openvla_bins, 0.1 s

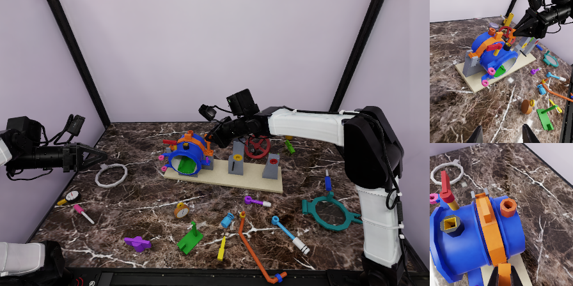R -21 -20 740, -70 20 69, 48 -59 66, 9. L -328 36 610, 84 0 54, 54 14 -83, 38. Camera 634, -2 -76 -65

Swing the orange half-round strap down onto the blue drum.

128 128 128 128 136 135 0 128 128 128 128 128 128 103
